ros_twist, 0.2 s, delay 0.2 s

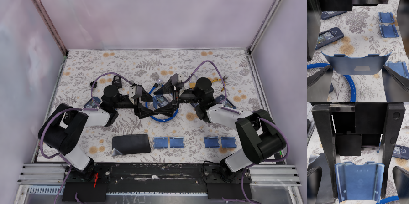R 255 -1 217, -1 100 1, 100 1 -2, 85. L 256 5 174, 1 -100 -1, -100 -1 2, 58. Camera -176 -5 950, 50 2 -86, 1 -100 -2

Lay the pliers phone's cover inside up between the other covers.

right_twist: {linear: {x: 0.000, y: 0.000, z: 0.000}, angular: {x: 0.00, y: 0.00, z: 0.00}}
right_gripper: {position: 0.084}
left_twist: {linear: {x: 0.000, y: 0.000, z: 0.000}, angular: {x: 0.00, y: 0.00, z: 0.00}}
left_gripper: {position: 0.017}
